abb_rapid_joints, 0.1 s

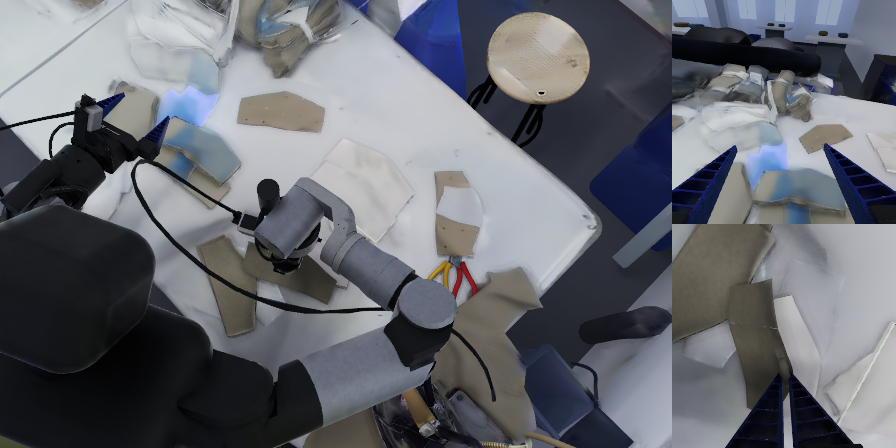R joints -61 -58 67 -116 -69 76 -108, 306 -145 66, 0 15 -99, 100 -1 0, 9. L joints 11 10 -1 -134 18 40 94, 441 203 207, 95 -17 -25, -17 -98 5, 103. Camera 60 -322 1274, 26 9 -96, 34 -94 0
T_ROB_R: MoveAbsJ [-61.2,-57.7,67.3,-115.6,-68.6,75.8,-107.5], vmax, fine, tool0;
T_ROB_R: g_MoveTo 8.8;
T_ROB_L: MoveAbsJ [11.2,9.8,-0.6,-134.3,17.8,40.2,94.0], vmax, fine, tool0;
T_ROB_L: g_MoveTo 103.4;

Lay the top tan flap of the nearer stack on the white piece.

T_ROB_R: MoveAbsJ [-62.4,-58.2,67.8,-111.2,-71.0,74.0,-120.8], vmax, fine, tool0;
T_ROB_R: g_MoveTo 0.0;
